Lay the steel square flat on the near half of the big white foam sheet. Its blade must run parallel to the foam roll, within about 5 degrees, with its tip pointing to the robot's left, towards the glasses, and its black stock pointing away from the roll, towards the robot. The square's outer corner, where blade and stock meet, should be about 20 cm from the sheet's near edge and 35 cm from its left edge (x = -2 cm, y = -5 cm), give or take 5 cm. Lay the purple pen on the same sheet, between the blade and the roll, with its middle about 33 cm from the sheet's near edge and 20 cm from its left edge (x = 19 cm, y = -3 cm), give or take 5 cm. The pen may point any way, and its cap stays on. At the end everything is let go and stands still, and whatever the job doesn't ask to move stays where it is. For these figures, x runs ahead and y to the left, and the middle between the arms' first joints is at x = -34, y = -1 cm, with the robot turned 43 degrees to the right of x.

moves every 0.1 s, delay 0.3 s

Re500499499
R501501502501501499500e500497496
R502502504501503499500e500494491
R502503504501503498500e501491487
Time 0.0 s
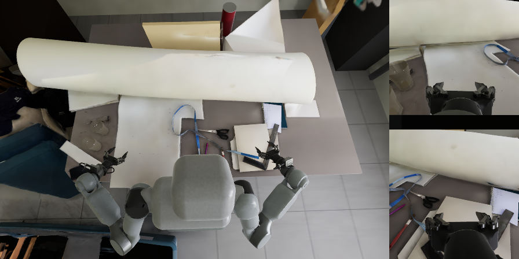C572 R609802326466558574591502541090e580782201 L387800318530558576594498465090e417778194

R502504504502504498500e501487484
R503504504502506498500e501484481
R503506503501507499500e501481479
R504507502502508499500e502479477
R505509500501510499500e502476476
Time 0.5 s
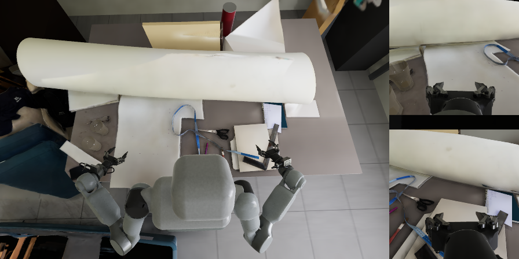C572 R611802329473555579594498534090e581778196 L387800318530558576594498465090e417778194

R506511496500511500500e502474476
R506512493500512501500e502472477
R509514489499513502500e502471477
R509517484498514503500e502470479
R511519480496515503500e502469480
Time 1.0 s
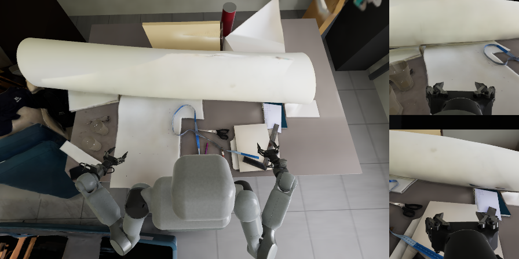C572 R616805331489552585599496515090e582767185 L387800318530558576594498465090e417778194

R510521475495515503500e502470482
R510521473495514502500e502471484
R509522470494514502500e502472486
R508520469494513503500e502475489
R506518471494511503500e501478491
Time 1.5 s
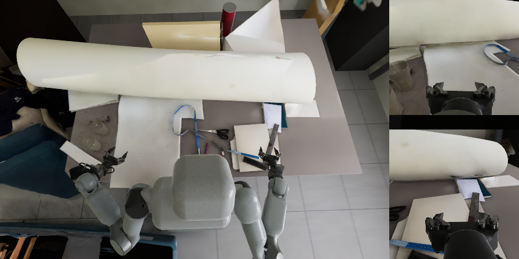C572 R623812322511555583599500487090e583753175 L387800318530558576594498465090e417778194

R506515474494509501500e501483493
R503511481496506501500e501487495
R501506489498503501500e501491497
R500503495e501496499
hold
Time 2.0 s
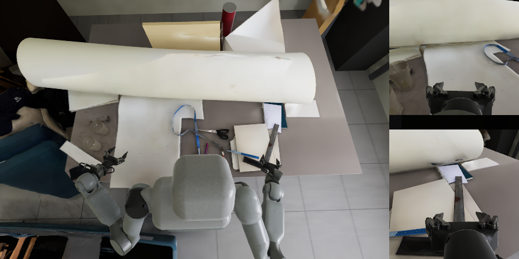C572 R628821309526563573594501466090e583743170 L387800318530558576594498465090e417778194

hold
hold
hold
R499502499500500500462
R498503498500501500462
R498505497500501500472
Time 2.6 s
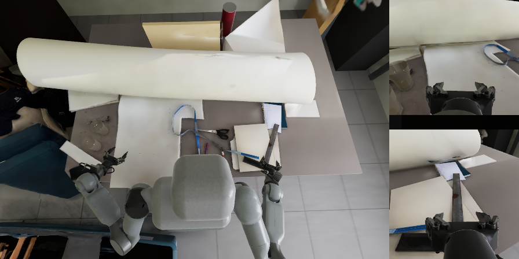C572 R629822306527564572593501464090e583741170 L387800318530558576594498465090e417778194

R498503498500500500491e506493500
R499504498e509491500
R499506497
R499507497
R500505498
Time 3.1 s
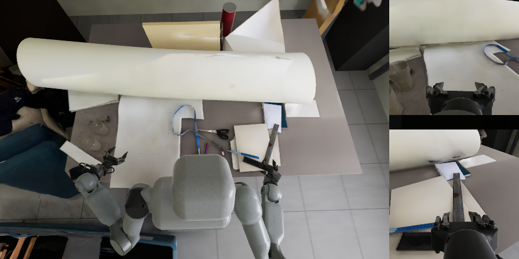C572 R628823306527564572593501464053e584740170 L387800318530558576594498465090e417778194

R500505499
R501506499e507497502
R501506500e508497502
R500506499
R500505499
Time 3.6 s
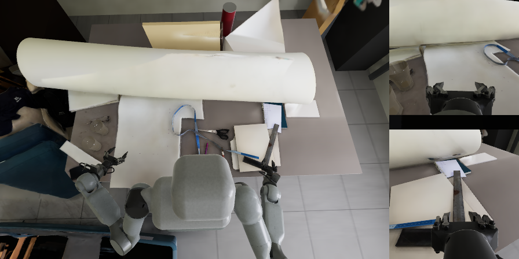C572 R627825305527564572593501464053e585739170 L387800318530558576594498465090e417778194

R501506499
R501506500
R501504501
R501504501
R501505501
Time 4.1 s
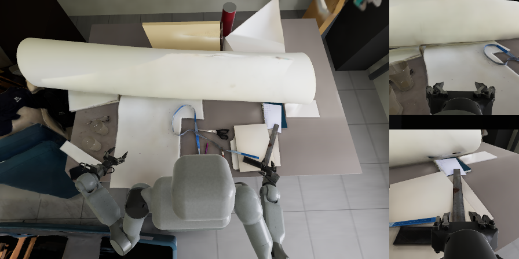C572 R627828305527564571593501464053e587739171 L387800318530558576594498465090e417778194

R500506501e506501503
R500504501e506500502
R500505500
R501506499
R501506500
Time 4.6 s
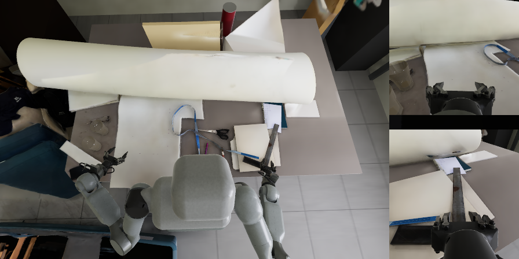C572 R627830305527564572593501464053e588739171 L387800318530558576594498465090e417778194

R501504501
R501505501
R500500500
R500500500
hold
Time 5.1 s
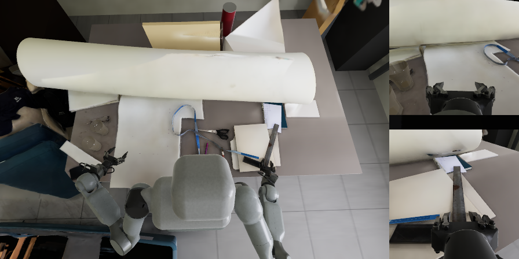C572 R627832305527564572593501464053e589740172 L387800318530558576594498465090e417778194

hold
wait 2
R500499500
R500499500500500500460
R500500500501500500460
R501500499500500500460
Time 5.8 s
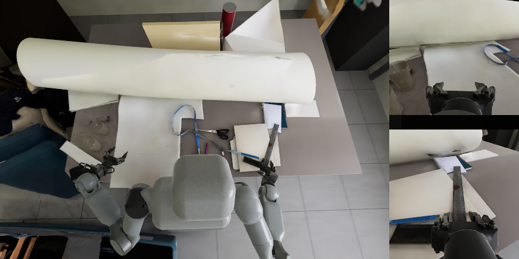C572 R627832305527564572593501464053e589740172 L387800318530558576594498465090e417778194

R501500499500500500465
R501500499500500500465
R501500499500500500465
R500493499
R500486500
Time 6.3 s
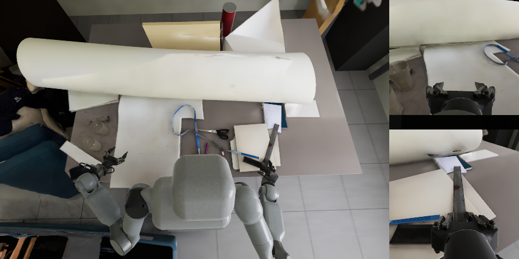C572 R627832306527564572593501464036e589739172 L387800318530558576594498465090e417778194

R491481502501492500490
R482479504501484499490
R480481502500481499490
R479481503500481499490
R480481502500480499490
R479481502500480499490
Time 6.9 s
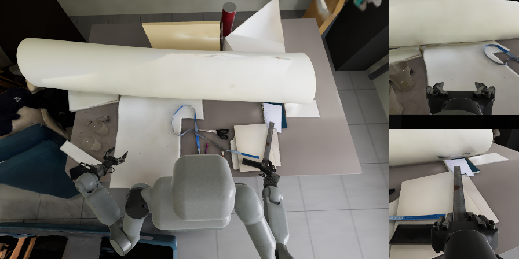C572 R622825305516564575597501478036e591732171 L387800318530558576594498465090e417778194

R481482502500481499490
R479482503500480499490
R480482503500480499490
R480482503500481499490
R480482503500481499490
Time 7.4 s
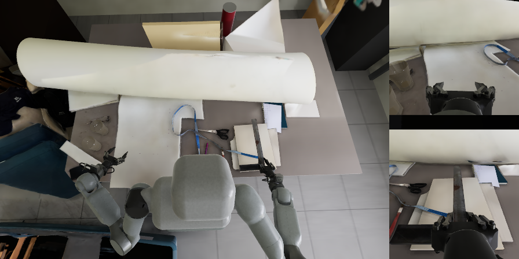C572 R611816305490564576599501512036e599718173 L387800318530558576594498465090e417778194

R479482503501480500490
R479482503501480500490
R480482503500481499490
R488488503500489499490
R496495503501496500490
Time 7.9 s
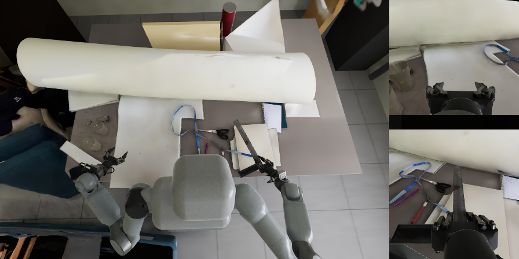C572 R600808306464564568589501546036e607711178 L387800318530558576594498465090e417778194

R498499501
hold
R498498502
R498498502
R499498502
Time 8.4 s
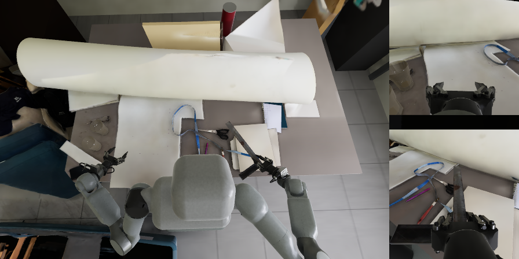C572 R597804306456564563582501557036e610708181 L387800318530558576594498465090e417778194

R499499501
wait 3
R500500501e501499501
R498500506e506500505
R495501512500498500490e513500511
R490502517500496500490e520500518
R487503523500495500490e525500524
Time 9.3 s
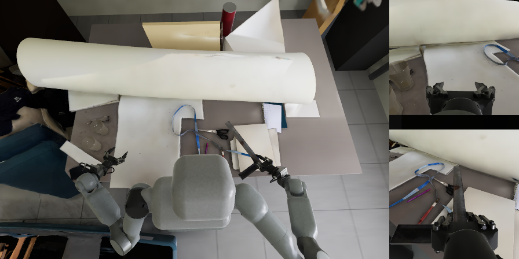C572 R596804307456564563582501557036e612709182 L387800318530558576594498465090e417778194

R483504527500494500490e529500531
R478505531500493500490e532501538
R472506534499492501490e534502545
R465507537499491501490e535503552
R459508538500491500490e534503559
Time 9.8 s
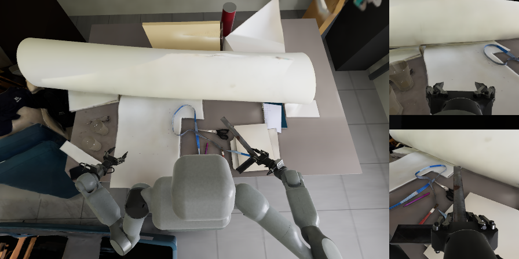C572 R590805318451563561578500562036e621709193 L387800318530558576594498465090e417778194

R451509537499490501490e531504566
R444511535498489501490e527506573
R438512534499488500490e522507578
R430512530499487500490e515508583
R423513525499487501490e507510586
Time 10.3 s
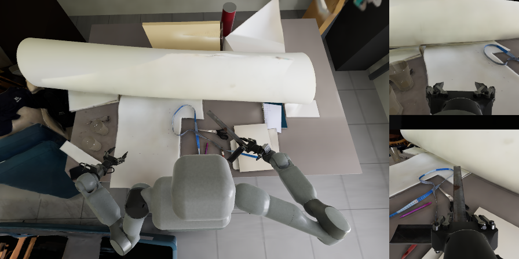C572 R572808336443563553569502572036e635711221 L387800318530558576594498465090e417778194

R418512520499487501490e499511588
R413515511498486500490e490513588
R411511507499486499490e481512588
R407508502500486500490e473513585
R406510491499486500490e465513581
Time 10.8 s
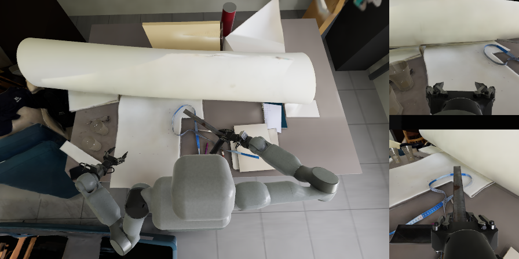C572 R537814349434563541555503583036e638715260 L387800318530558576594498465090e417778194

R408511482499486499490e458513576
R409509474499486499490e452513570
R413508468499487499490e447513563
R417507463500487499490e444513556
R422505459500487499490e442512548
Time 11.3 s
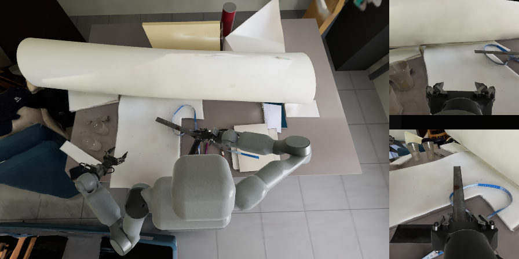C572 R495819347428565526537503593036e622721299 L387800318530558576594498465090e417778194

R428504456500488499490e442511541
R435502456501489499490e443509534
R441501455501489500490e446508527
R449500456501490500490e450507521
R458500461501492499490e455506516
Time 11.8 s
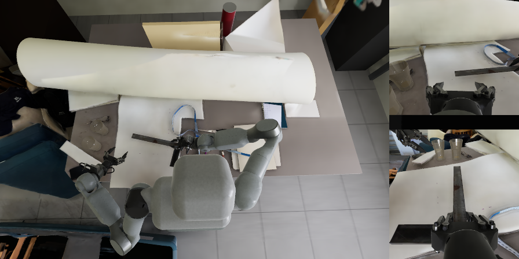C572 R459822329426567513519503598036e595726322 L387800318530558576594498465090e417778194

R465499465501493499490e462505512
R472499471500494500490e469504508
R479498478500496501490e477503505
R488499488e486502503
R495500494e494502501
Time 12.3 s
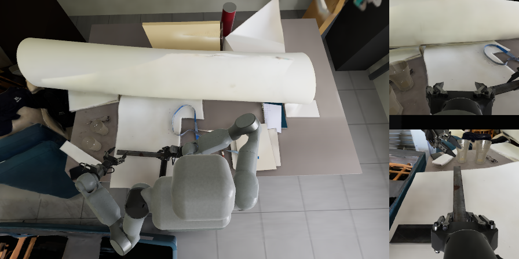C572 R438822310426567503505501600036e573729330 L387800318530558576594498465090e417778194

R498500498
hold
hold
hold
hold
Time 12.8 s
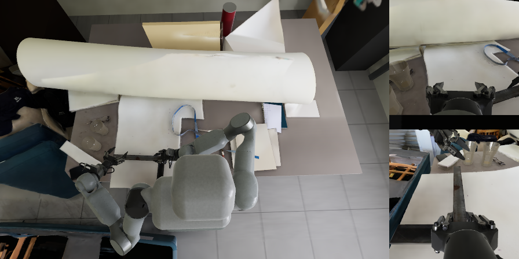C572 R434821306426567502503501600036e568729331 L387800318530558576594498465090e417778194

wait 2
R500503500
R500505500
R500506499
R500505499
R500505499e505513496
R501506499e507515495
R501506500
R501505501
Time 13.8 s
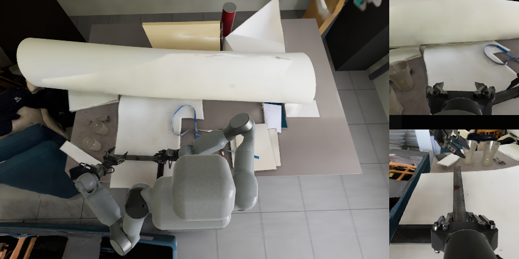C572 R434823306426567502503500600036e567731331 L387800318530558576594498465090e417778194

R501505501
R501505499e504511496
R501507499e505512495
R501505499
R501505501
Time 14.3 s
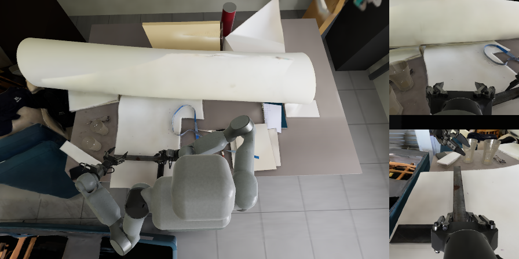C572 R434826306426567502503500600036e569735330 L387800318530558576594498465090e417778194

R501505501
R501506500
R501506498e504510495
R501506498e505512495
R501505500
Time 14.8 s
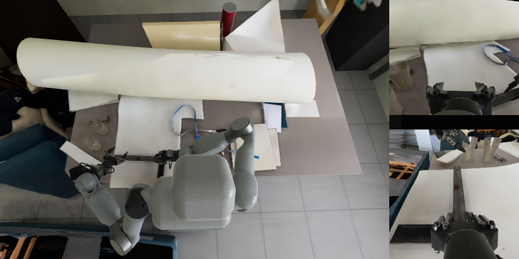C572 R434828306426567502503500600036e570739328 L387800318530558576594498465090e417778194

R501506501
R501505500
R501505499
R501506498e503509496
R501506499e504510495
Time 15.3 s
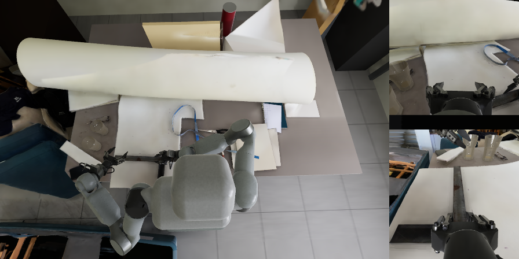C572 R434831306426567502503500600036e571742327 L387800318530558576594498465090e417778194

R501505499
R501505501
R501506500
R501507500
R502507499
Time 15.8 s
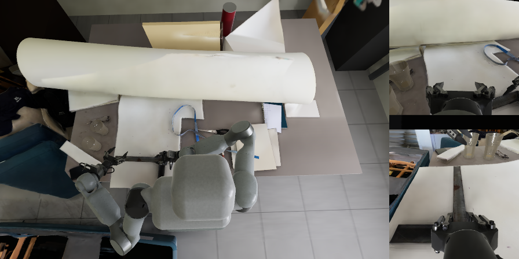C572 R434833305426567502503501600036e571745326 L387800318530558576594498465090e417778194

R502507498e503509495
R502508498e503510494
R500500500500500500490
R500500500
hold
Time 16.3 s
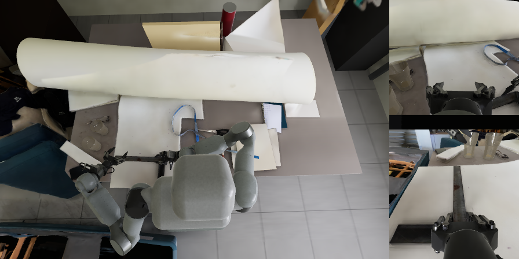C572 R433834306425566502503500600036e571747325 L387800318530558576594498465090e417778194

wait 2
R501501500500500500517
R501501500500500500517
R501501500500500500514
R501502500500500500505
R501502500
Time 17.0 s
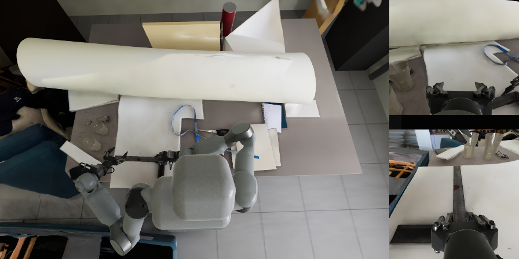C572 R433834306425566502503500600042e572748324 L387800318530558576594498465090e417778194

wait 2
R501493499
R501485500
R513471500500500500474
R525460502501500500474
R532457503501501501482
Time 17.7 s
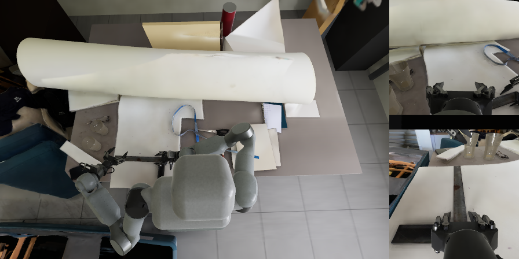C572 R433833305425566502503500600051e573747324 L387800318530558576594498465090e417778194

R533457504
R534458503
R533457503
R520472504e522473494
R507488505e507485500
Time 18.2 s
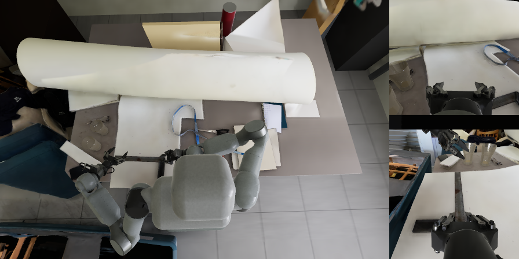C572 R447816304425566502503501600026e586737324 L387800318530558576594498465090e417778194

R501498502
R499498501
R499497500
R499498500
hold
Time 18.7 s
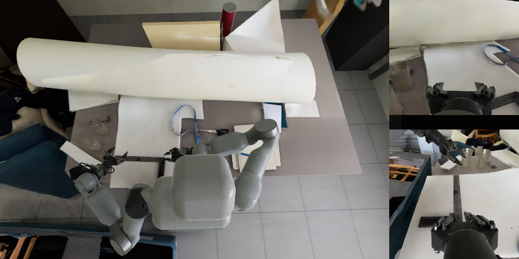C572 R453807305425566502503500600026e595728322 L387800318530558576594498465090e417778194

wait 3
R499500500e499499501
R497499501499498501500e499499501
R494497503499497503500e500499500
R491496507500497505500e500499500
R489495507500495506500e499499501
R490495508499493507500e499499501
R490494508500491507500e499498501
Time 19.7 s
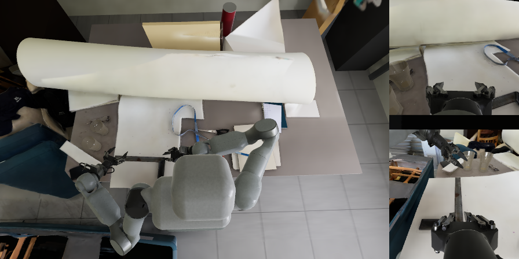C572 R451806306422563499500501600026e595728322 L387800318530558576594498465090e417778194

R493495509501490507500e499498501
R496495507502488508500e499499501
R502498506503486507500e499498501
R508501504503484506500e499498501
R515504503505482504500e499498501
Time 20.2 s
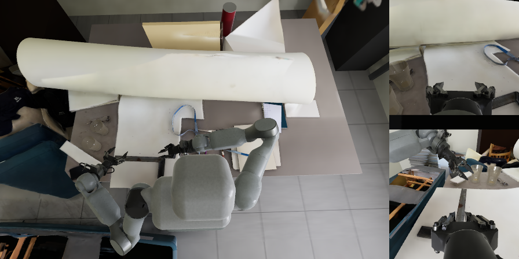C572 R445802307415551485483501599026e594727322 L387800318530558576594498465090e417778194

R523509502506480503500e499498501
R531513501506479501500e499498501
R540520503507479499500e499498501
R547524504508478497500e499498501
R555528506508478495500e499498501
